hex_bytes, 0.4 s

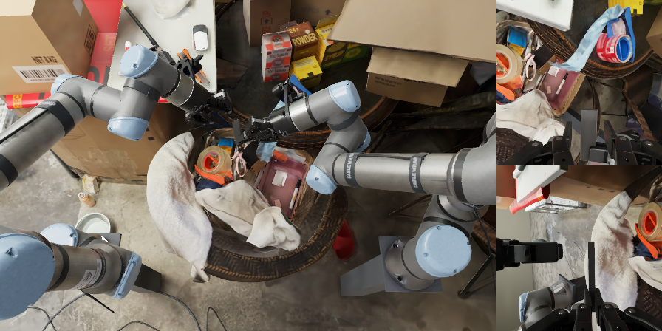R -26 890 470, -82 58 -6, 57 82 4, 8. L -75 864 520, 55 83 5, 81 -55 19, 41. Camera 1137, -1 92 40, 100 1 0

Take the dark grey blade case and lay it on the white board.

800800800800800800FFF8147FB80380A7FF8078AC
